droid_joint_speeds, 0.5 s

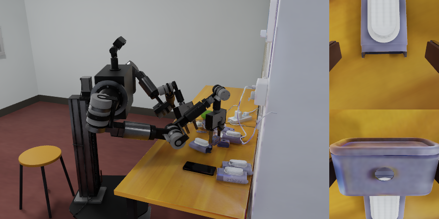R joints 166 -106 -90 -51 -5 126 55, 662 -172 103, 1 0 -100, -67 -75 0, 73. L joints -132 -114 159 -96 -16 105 -41, 539 -62 109, 37 -33 -87, -67 -74 0, 74. Torso joints 493. Base. Camera 415 -1707 839, -3 94 -34, 100 3 0

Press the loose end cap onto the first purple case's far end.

[0.00, 0.00, 0.00, 0.00, 0.00, 0.00, 0.00, 0.57, 0.00, 0.00, 0.00, 0.00, 0.00, 0.00, 0.00, 0.00, 0.000, 0.001, -0.019, 0.008]
